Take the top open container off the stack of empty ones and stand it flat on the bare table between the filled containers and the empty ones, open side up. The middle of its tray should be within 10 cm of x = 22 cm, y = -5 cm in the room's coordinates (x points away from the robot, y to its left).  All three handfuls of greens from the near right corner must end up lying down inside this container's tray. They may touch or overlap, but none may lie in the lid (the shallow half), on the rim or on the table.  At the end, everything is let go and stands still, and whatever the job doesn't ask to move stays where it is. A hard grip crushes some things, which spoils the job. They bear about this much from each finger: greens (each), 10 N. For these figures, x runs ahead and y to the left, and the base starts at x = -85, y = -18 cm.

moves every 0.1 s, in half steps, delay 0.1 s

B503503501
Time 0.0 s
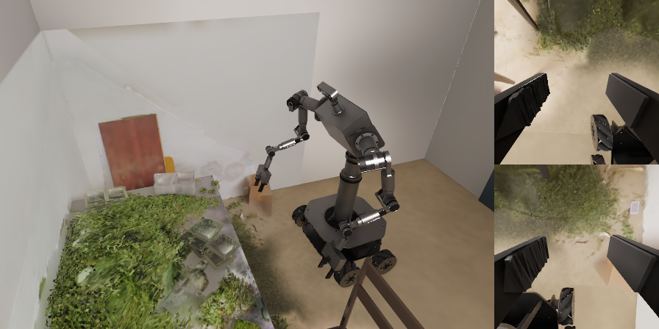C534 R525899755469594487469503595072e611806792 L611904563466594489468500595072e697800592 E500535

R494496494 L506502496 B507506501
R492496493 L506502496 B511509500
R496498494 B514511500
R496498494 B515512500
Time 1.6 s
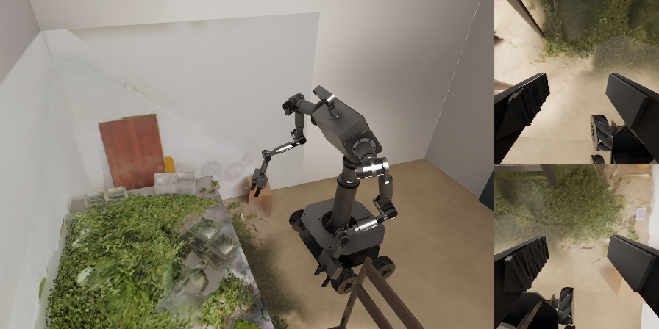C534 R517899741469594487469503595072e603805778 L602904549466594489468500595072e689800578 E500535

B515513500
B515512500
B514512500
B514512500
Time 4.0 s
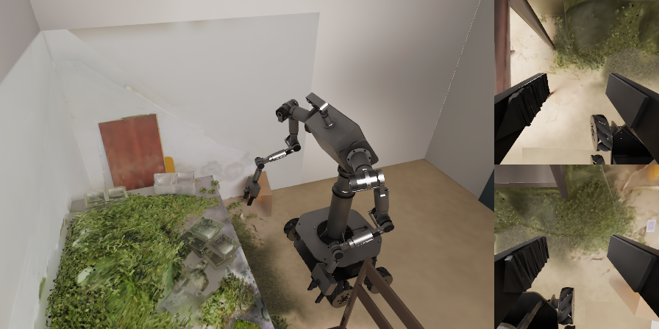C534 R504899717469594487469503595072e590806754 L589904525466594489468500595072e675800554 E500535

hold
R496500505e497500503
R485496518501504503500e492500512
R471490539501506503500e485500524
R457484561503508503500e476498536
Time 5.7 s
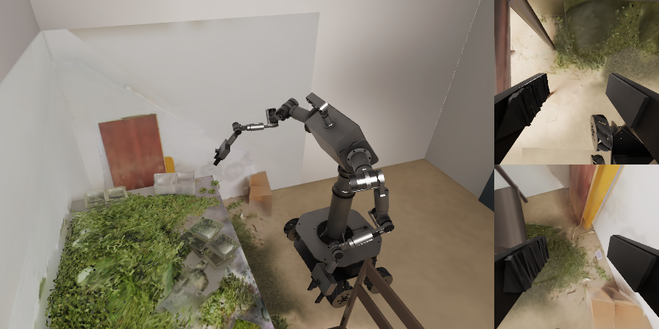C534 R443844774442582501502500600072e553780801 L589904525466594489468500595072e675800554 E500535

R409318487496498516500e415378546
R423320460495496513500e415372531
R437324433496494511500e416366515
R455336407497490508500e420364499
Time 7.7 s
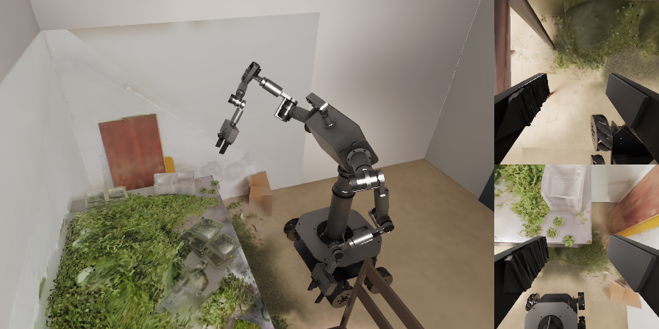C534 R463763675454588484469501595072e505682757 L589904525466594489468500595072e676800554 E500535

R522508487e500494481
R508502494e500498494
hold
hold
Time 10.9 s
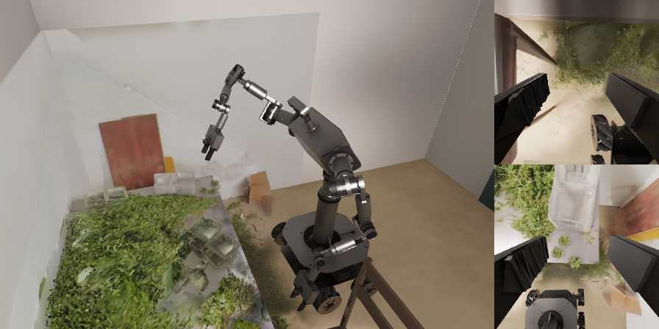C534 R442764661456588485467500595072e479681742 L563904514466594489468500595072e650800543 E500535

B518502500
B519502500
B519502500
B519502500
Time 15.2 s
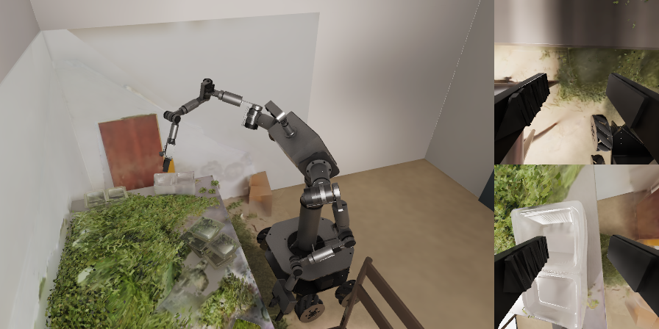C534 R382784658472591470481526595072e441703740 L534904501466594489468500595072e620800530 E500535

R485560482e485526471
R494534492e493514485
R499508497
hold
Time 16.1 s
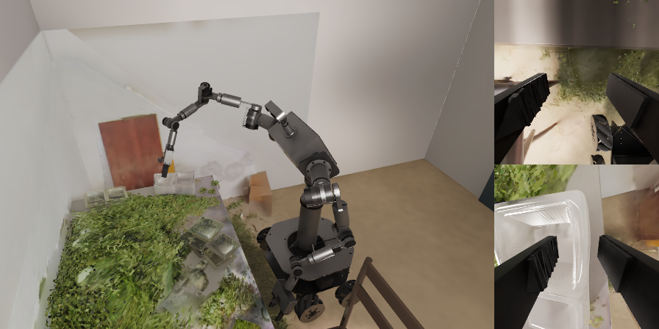C534 R380792655473591470481525595042e439707736 L534904501466594489468500595072e621800530 E500535

R498500499500500500464
R500500500500500500484
R500500500500500500491
R500500500500500500491
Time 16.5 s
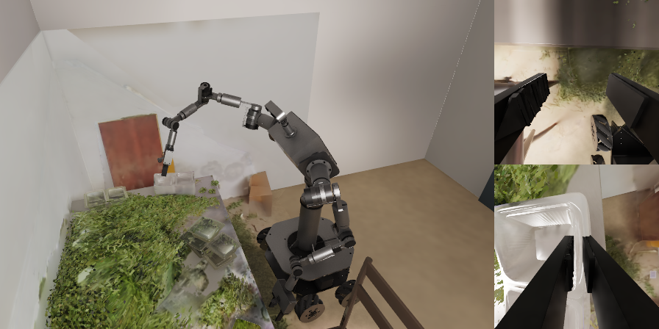C534 R379792655473591470481525595010e439706736 L534904501466594489468500595072e621800530 E500535

R500480500500500500491
R500460500
R507436492
R512420485
R529428468
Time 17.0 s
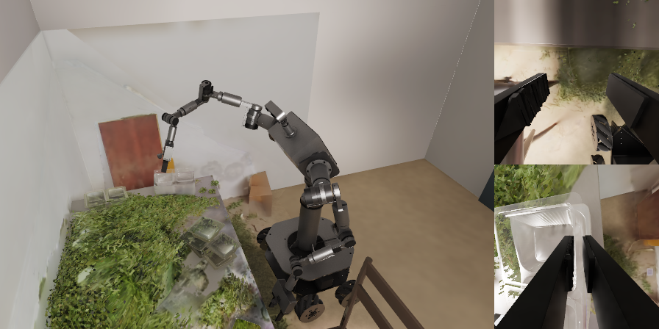C534 R381783655473592471481525595010e440703736 L534904501466594489468500595072e621800530 E500535

R546444455
R543460458
R531470467
R516486485
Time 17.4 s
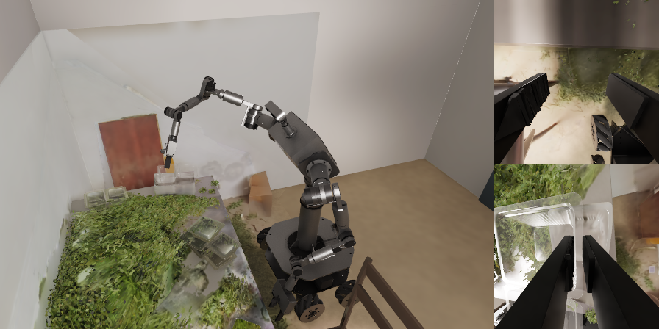C534 R389772646473591470481526595010e441698733 L534904501466594489468500595072e620800530 E500535

R506496496
hold
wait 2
R503502492e499498496
R516512472501502503491e497496478
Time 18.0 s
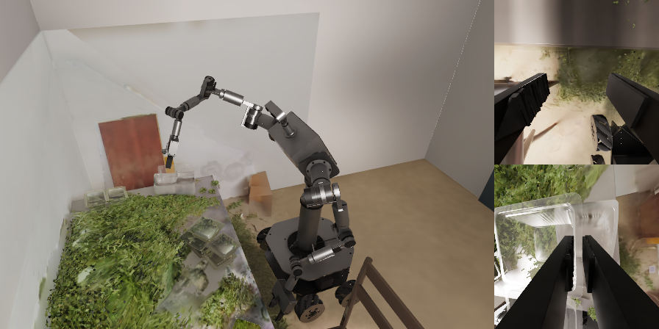C534 R390771645473591470480525595010e442696731 L534904501466594489468500595072e620800530 E500535

R534526446503502503491e495494454
R553540421504502501491e495494430
R571552408504502501491e497496414
R590562403e500500404
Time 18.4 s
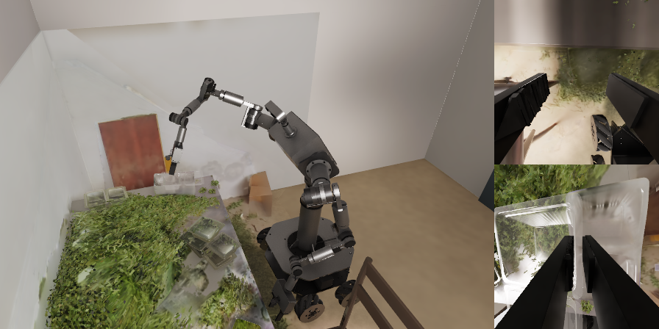C534 R398777633470591472484524596010e441695721 L534904501466594489468500595072e620800530 E500535

R605568402501496503491e506504400
R613570409e511508402
R613566421499496497491e516512408
R605558438498494495491e516512425
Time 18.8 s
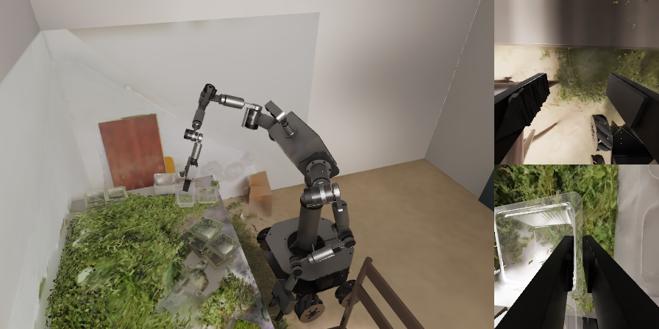C534 R420790612470591472483524596010e442696701 L534904501466594489468500595072e620800530 E500535

R584546456499494497491e515512441
R552530474e509508463
R520512490e503504486
R504502499
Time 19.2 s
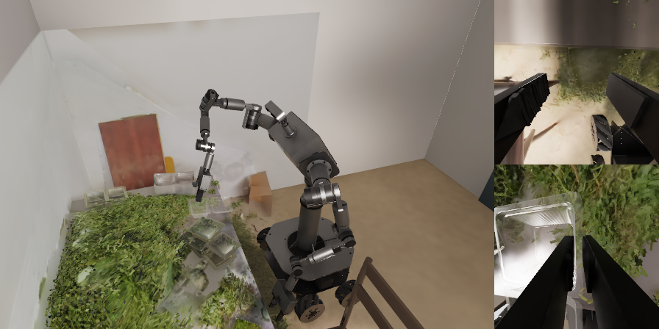C534 R435799604472591470480525595010e445698690 L534904501466594489468500595072e621800530 E500535

hold
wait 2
R500514500e497508497
R500542500e496520488
R502548501e497522486
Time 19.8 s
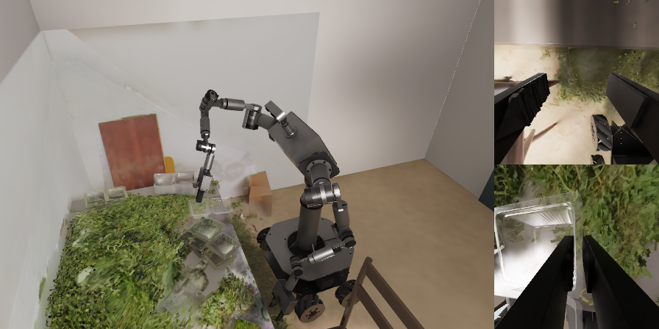C534 R435800603472591470480525595010e445699689 L534904501466594489468500595072e621800530 E500535

R501526503e498512493
R502508501
hold
hold
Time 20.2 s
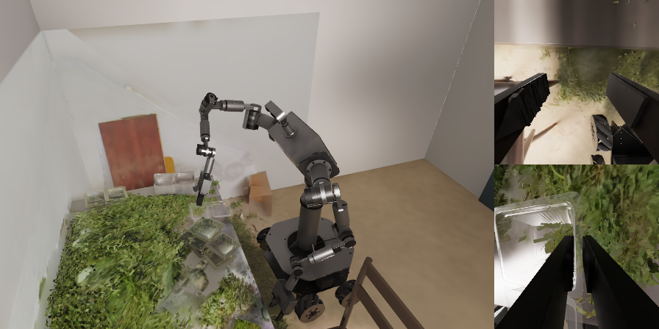C534 R435806604472591470481525595010e444702688 L534904501466594489468500595072e621800530 E500535

hold
R500500500501500498523
R500500500501500498523
R500500500498500499509
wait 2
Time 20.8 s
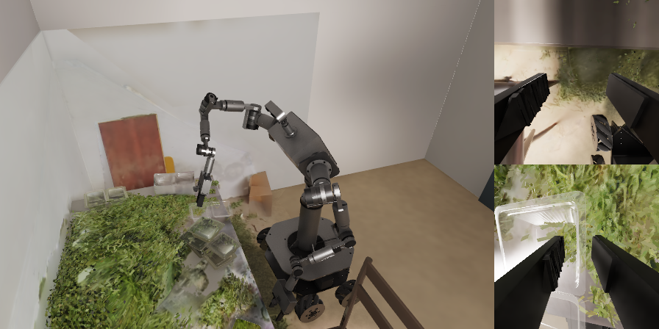C534 R435805603473591469480526595033e444702688 L534904501466594489468500595072e621800530 E500535

hold
R505478508500500500525
R513456517500500500525
R512450526510496497506
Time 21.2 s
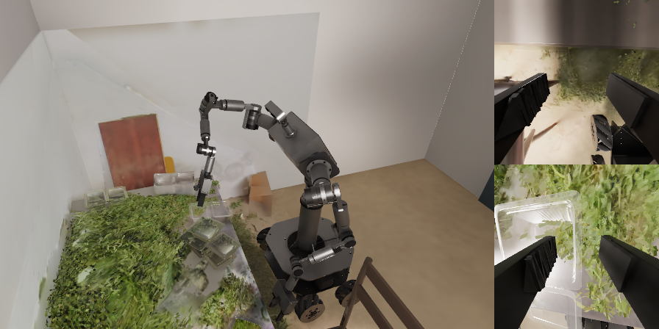C534 R436803605473592470480525595055e444700689 L534904500466594489468500595072e621800530 E500535

R511458534521490495500
R511462536523488496500
R510466538523488496500
R507474528518492496500
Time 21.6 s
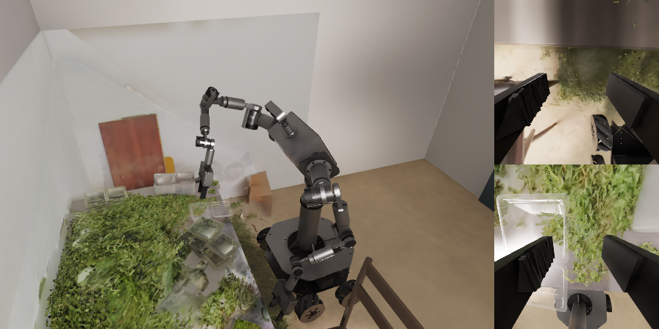C534 R439795613478596483473511596058e445696691 L534904500466594489468500595072e621800530 E500535

R503482520512494496500
R503492510507496498500
hold
hold
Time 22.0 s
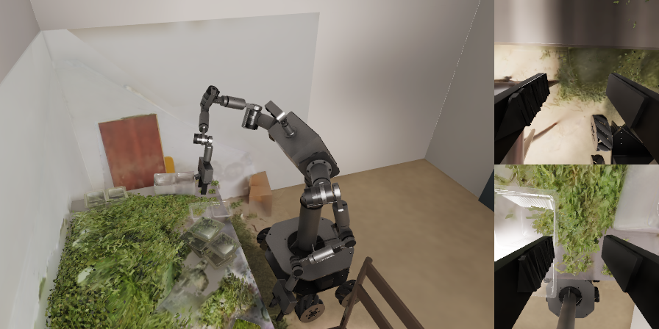C534 R439791617480597490470504595058e446694692 L534904500466594489468500595072e621800530 E500535

hold
hold
R500508511e497500508
R507532539502500501500e491502518
R520558573506498502500e487502529
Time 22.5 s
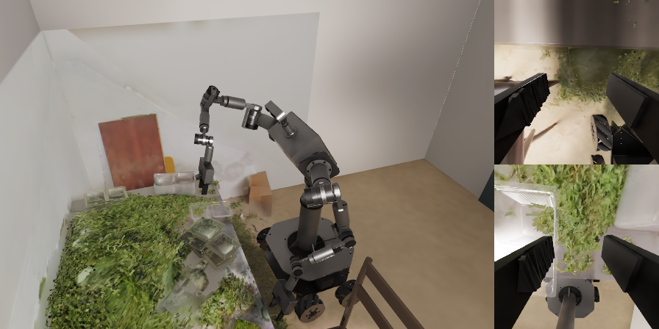C534 R440793618480597490469504595058e446694692 L534904500466594489468500595072e621800530 E500535

R532572599508498503500e486504538
R542572607506496500500e485504541
R545558593504496495500e489502536
R533534563e494500523
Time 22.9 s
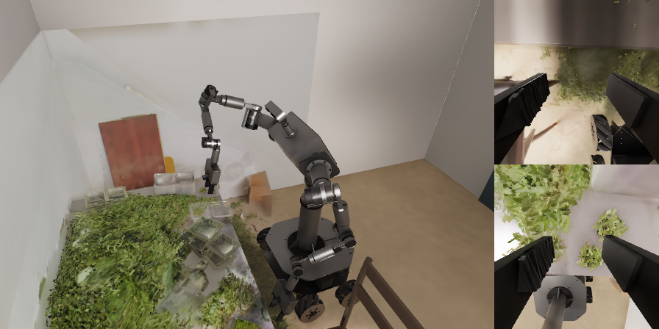C534 R448807637480598493467500594058e443695699 L535904500466594489468500595072e621800530 E500535

R512512526e497502509
R501502504
hold
hold
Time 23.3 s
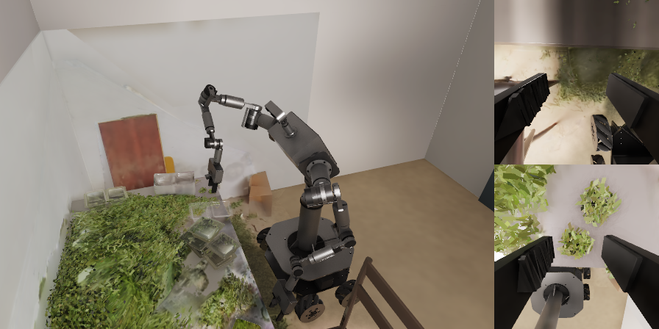C534 R451810643481598494467500594058e442695702 L534904500466594489468500595072e621800530 E500535

hold
R497510497e498506493
R490526492e497514484
R490528492e497516484
R496514499e499508491
hold
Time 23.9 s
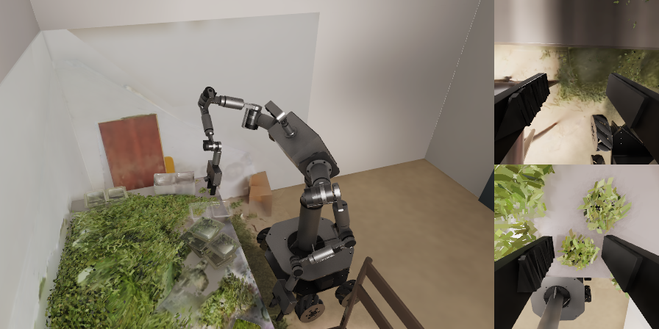C534 R449813642481598494468500595058e442697700 L534904500466594489468500595072e621800530 E500535

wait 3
R500502500
R500504500
R498506499503498499500
R499506497
hold
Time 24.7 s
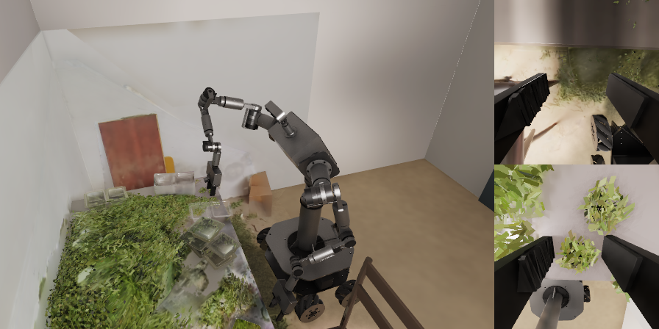C534 R448814642481598494467499594058e442698700 L534904500466594489468500595072e621800530 E500535

R500504500
R500504500
R500500500
hold
hold
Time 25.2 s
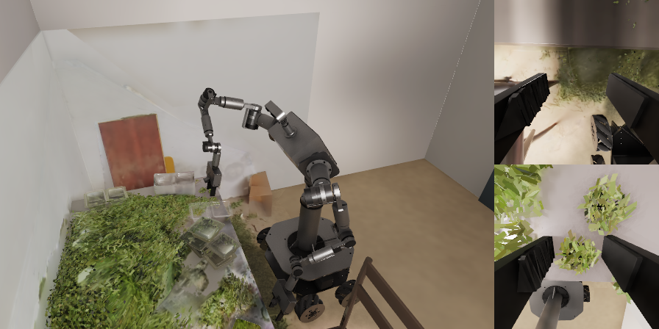C534 R448815642481598494467499594058e442698700 L534904501466594489468500595072e621800530 E500535

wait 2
R500498500
R500498500500500500478
R500500500500500500478
R500500500500500500492
hold
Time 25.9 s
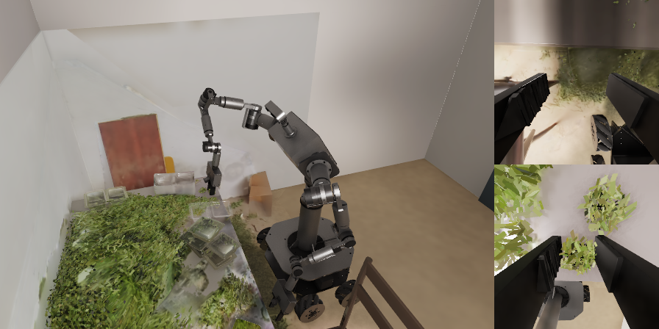C534 R448815642481598494467499594038e442698700 L534904501466594489468500595072e621800530 E500535

hold
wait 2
R504478501
R509456503
R505438487498504506500
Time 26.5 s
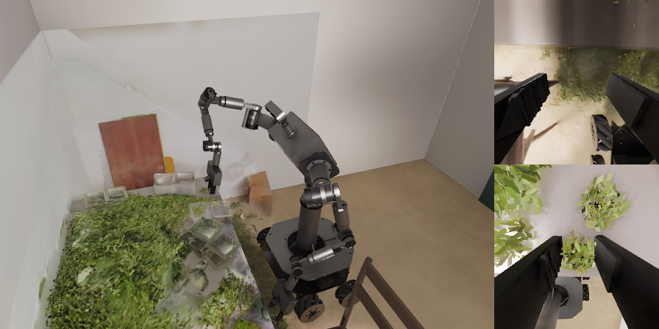C534 R449812642481598495467498594037e442696700 L534904501466594489468500595072e621800530 E500535

R497430473497508509500
R489438454495510515500
R482450443493514519500
R486464450494510517500
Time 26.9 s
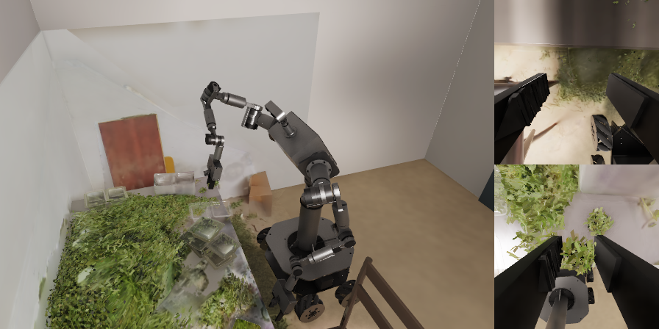C534 R448799636473596494474499597037e447689698 L534904501466594489468500595072e620800530 E500535

R490474462495508513500
R496486482498504506500
R500496494
hold
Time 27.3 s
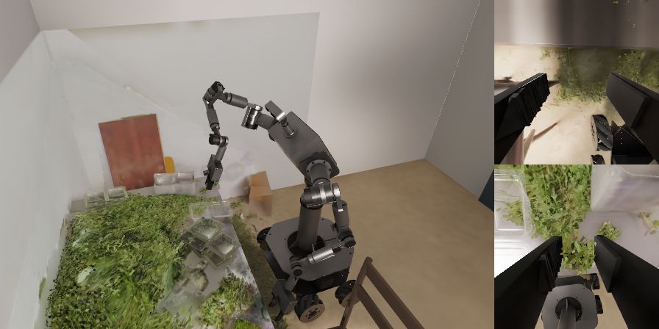C534 R446795629466594493479499598037e451687691 L534904501466594489468500595072e621800530 E500535

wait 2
R496500492e499502496
R489498471499498502500e502510484
R480498444e501520468
R473498422497498503500e504530455
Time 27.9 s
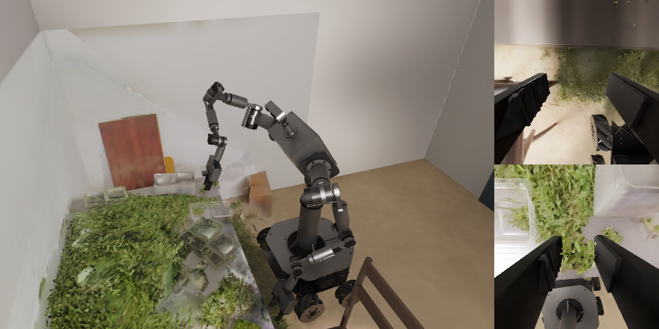C534 R444794625465593493479500598037e451688689 L534904501466594489468500595072e620800530 E500535

R470502411e506538447
R470506406499498502500e509546439
R473510410e511552438
R476514417e515554441
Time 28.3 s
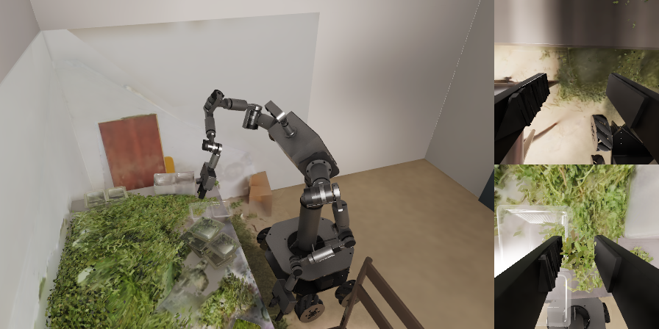C534 R437794607463592491477501597037e452696678 L534904501466594489468500595072e620800530 E500535

R481520429501502498500e518554445
R487524442501502496500e519550452
R492524457502502494500e519544460
R493520472e515534471
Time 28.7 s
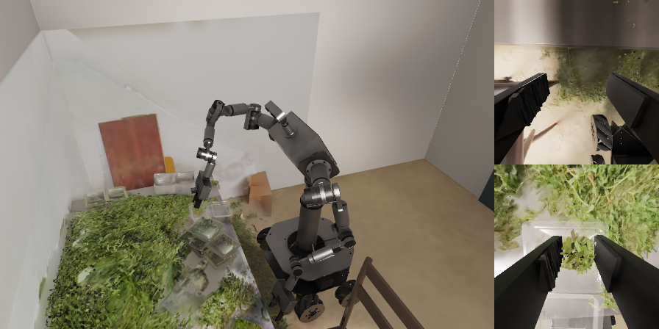C534 R432798593464593492478500598037e455706668 L534904501466594489468500595072e621800530 E500535

R497514484501502498500e509522482
R501506496e505510491
hold
hold
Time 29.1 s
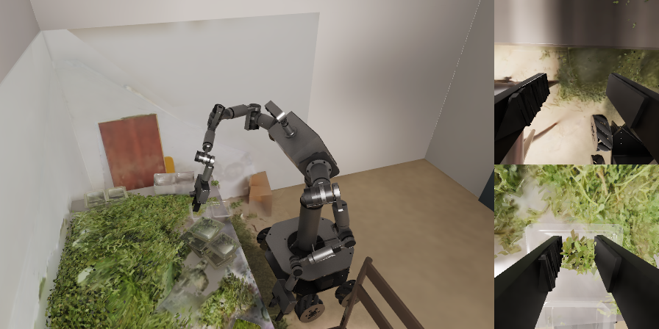C534 R432800590466594493479500598037e457711664 L534904501466594489468500595072e621800530 E500535

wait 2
R500526487e505526487
R499574472e510572472
R504588476e512582472
R507550492e507542486
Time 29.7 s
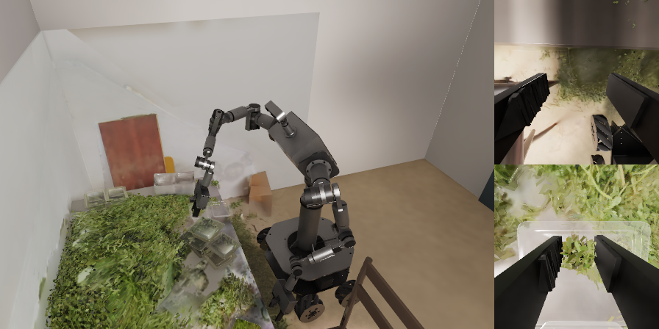C534 R431809587465593493479500598037e458718662 L534904501466594489468500595072e620800530 E500535

R504512499
hold
hold
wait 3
R500500500500500500508
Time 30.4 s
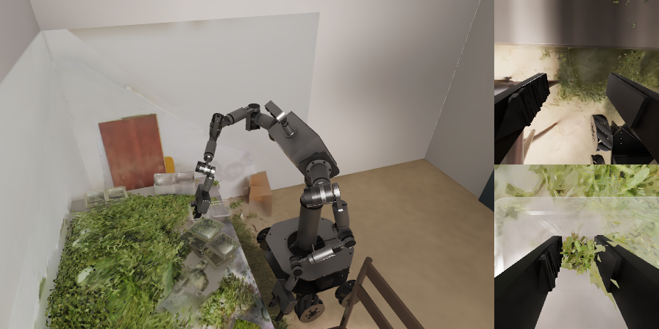C534 R432813586466594493479499598037e459723660 L534904501466594489468500595072e621800530 E500535

R500500500500500500508
hold
hold
hold
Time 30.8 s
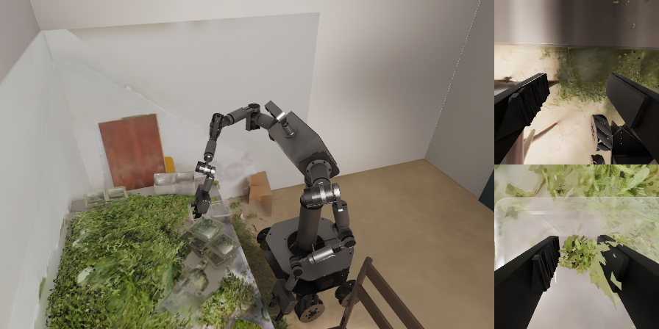C534 R432813586466594493479499598044e459722660 L534904501466594489468500595072e621800530 E500535

hold
R510474501
R518448504
R527426514500500500513
R535416525500500500513
R538424548
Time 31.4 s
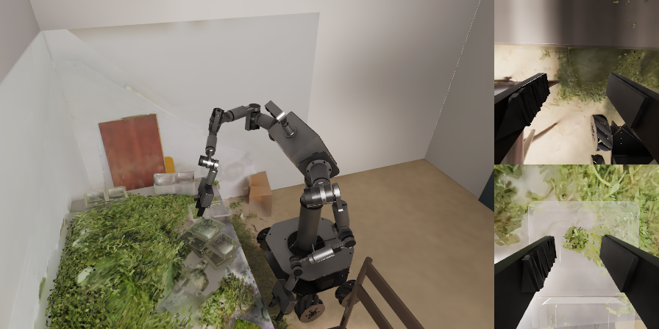C534 R438802588466594494479499598055e457714663 L534904501466594489468500595072e621800530 E500535

R537438569500502500500
R536442577
R537442575
R537444573501500498500
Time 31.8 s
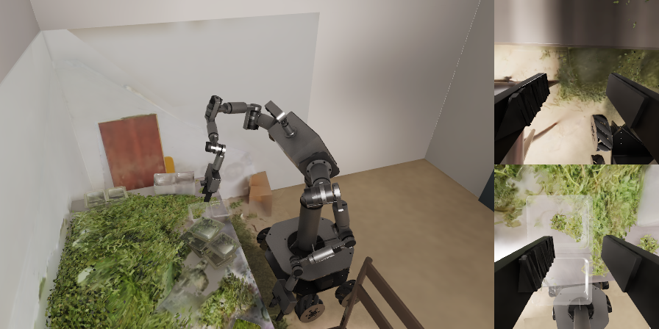C534 R447788602466594494479499598057e453702673 L534904501466594489468500595072e621800530 E500535

R536446572
R528456557
R520466544
R512482521
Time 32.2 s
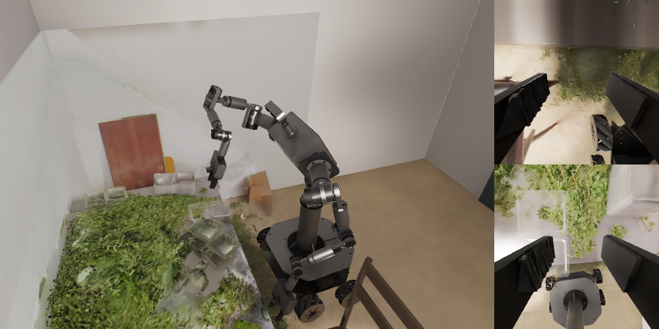C534 R453778616467594495480498598057e451693684 L534904501466594489468500595072e621800530 E500535

R502494505
hold
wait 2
R481518510500502500500e492506512
R438564542497504503500e471518540
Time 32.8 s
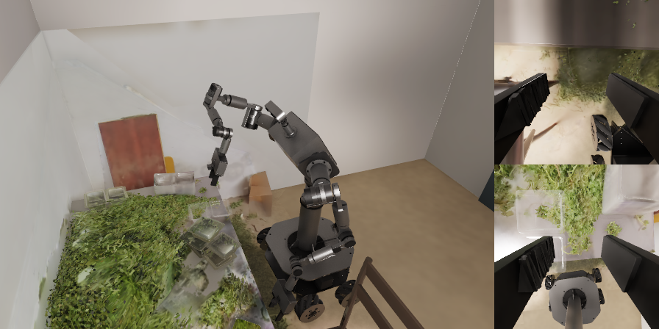C534 R454777618467594494480499598057e450691687 L534904501466594489468500595072e621800530 E500535

R405616587e452532574
R408642624e450538591
R440634631503498497500e460536586
R475590597504498495500e476526559
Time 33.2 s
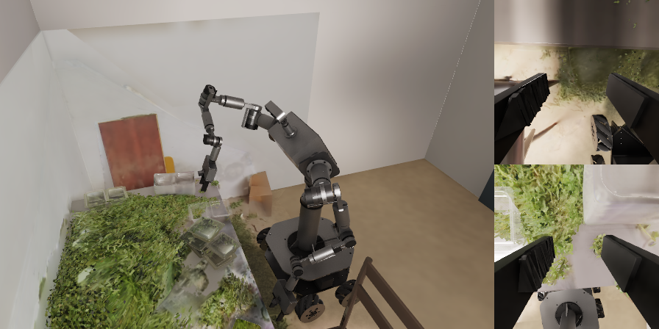C534 R437801635466594492480501598057e442697700 L535904500466594489468500595072e621800530 E500535

R495536543e492512523
R499506508
hold
hold
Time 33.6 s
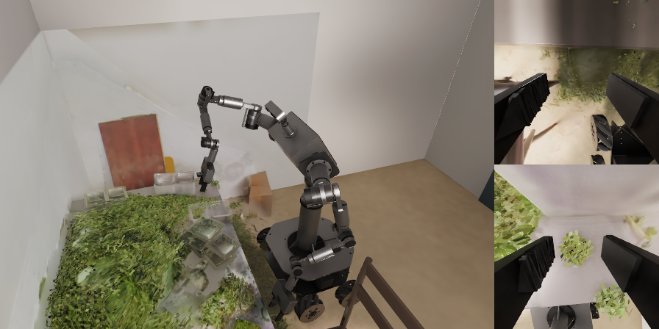C534 R435809646467594494481499598057e440700707 L534904501466594489468500595072e621800530 E500535

hold
R499512497e501502490
R498532495e502504475
R497536497e502506471
R498520499e502504484
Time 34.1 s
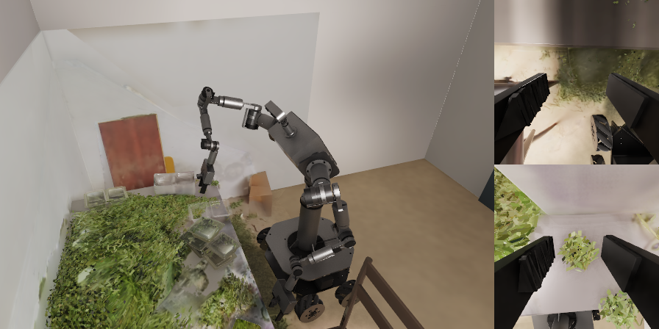C534 R435813644467594493481500598057e440700705 L534904501466594489468500595072e621800530 E500535

R498504499
hold
hold
hold
R500500500500500500478
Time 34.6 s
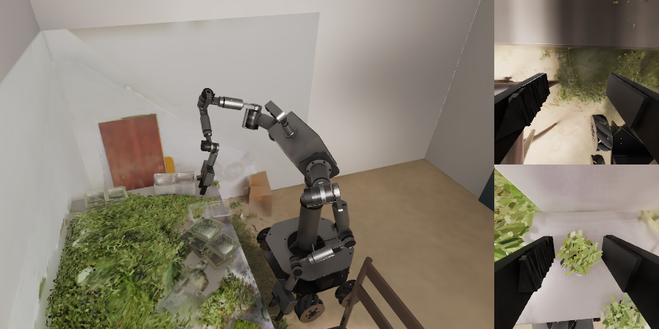C534 R434814644467594494481500598057e440700703 L534904501466594489468500595072e621800530 E500535

R500500500500500500479
R500500500500500500493
hold
hold
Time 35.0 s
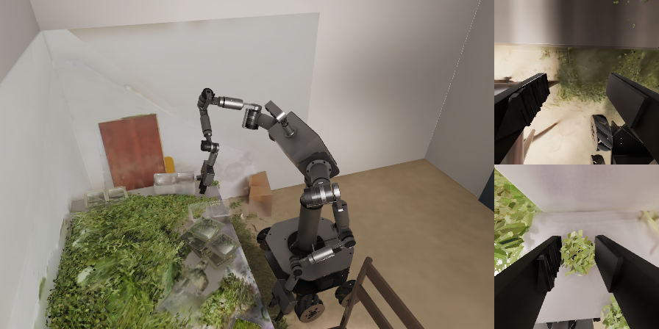C534 R434814644467594494481500598038e440700703 L534904501466594489468500595072e621800530 E500535

hold
R510470501
R520438503
R517422466499498504500
R513422434
